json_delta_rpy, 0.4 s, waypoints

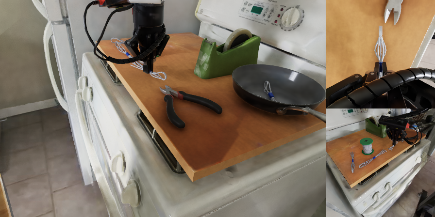R 510 78 92, 0 -2 -100, -100 -5 0, 8. Camera 175 -368 336, 55 62 -56, 77 -64 5

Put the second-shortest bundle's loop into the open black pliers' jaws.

{"arm": {"position": {"x": 0.9, "y": -1.9, "z": 6.8}, "rotation": {"roll": 0.7, "pitch": -0.1, "yaw": -1.6}, "grip": 0.00}}
